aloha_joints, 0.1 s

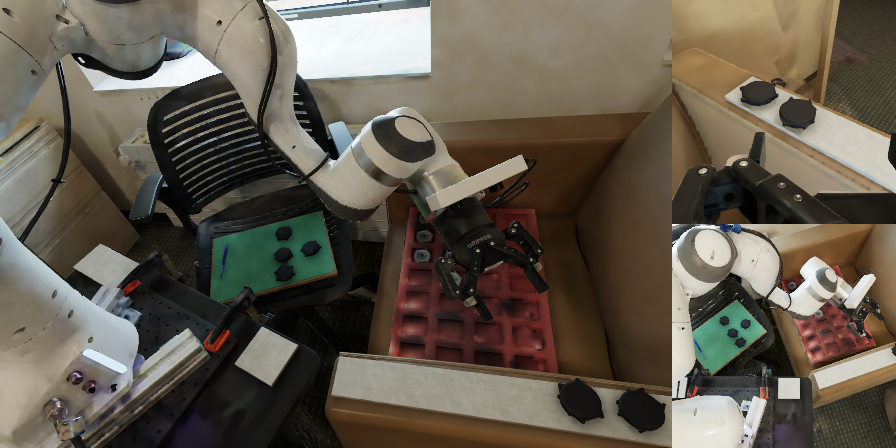R joints 10 71 -51 -106 -27 143 -53, 356 -525 38, -52 -76 -40, -82 57 0, 88. Camera 21 -546 545, 52 48 -71, 52 -83 -19
[0.174, 1.238, -0.888, -1.859, -0.477, 2.492, -0.932, 1.00]

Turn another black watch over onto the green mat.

[0.131, 1.390, -0.911, -1.749, -0.487, 2.457, -0.884, 1.00]
